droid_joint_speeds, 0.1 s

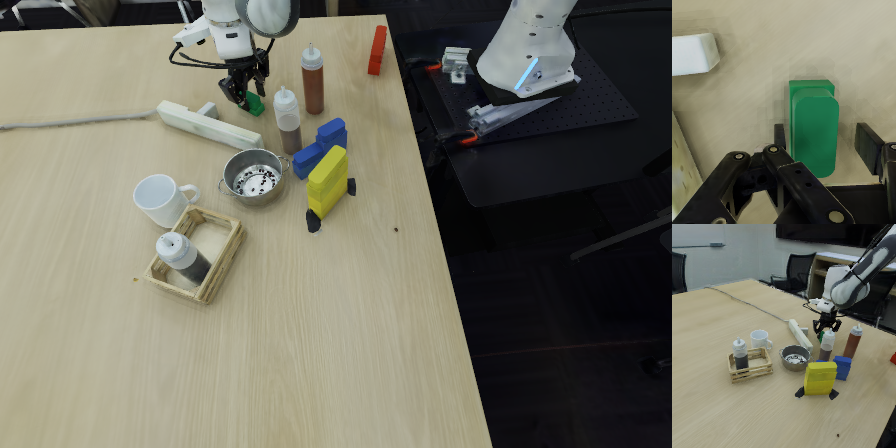R joints -8 41 1 -110 -1 149 -143, 611 -75 26, -1 0 -100, -71 -70 0, 56. Camera 548 592 621, -10 -44 -89, -98 21 1

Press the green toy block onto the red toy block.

[0.01, 0.01, -0.01, 0.01, 0.01, 0.00, 0.00, 0.36]
